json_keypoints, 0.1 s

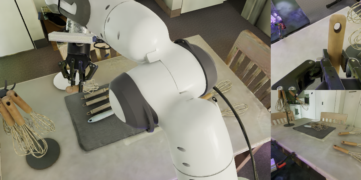R 526 195 336, -62 33 -71, 52 85 -5, 24. Camera -28 204 958, 59 -24 -77, -37 -93 0
{"arm": {"points": [600.6, 154.9, 420.4, 514.3, 176.5, 336.9, 536.9, 213.6, 334.6]}}

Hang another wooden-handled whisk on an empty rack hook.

{"arm": {"points": [625.9, 171.8, 428.7, 546.4, 227.8, 357.7, 560.0, 242.5, 356.8]}}
